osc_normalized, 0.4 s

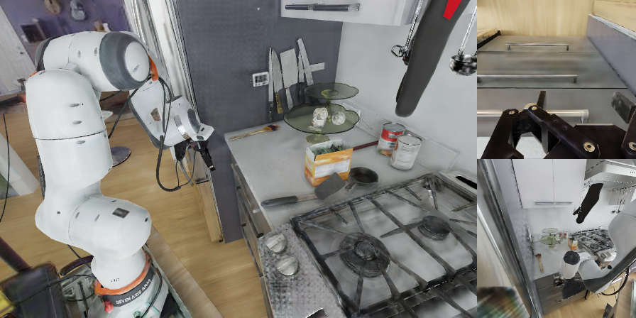R 469 299 -29, 24 -10 -97, 41 91 0, 86. Camera 44 -478 590, 49 66 -57, 75 -65 -10

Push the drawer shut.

[-0.001, -0.005, -0.002, 0.000, 0.000, 0.000, -1.00]
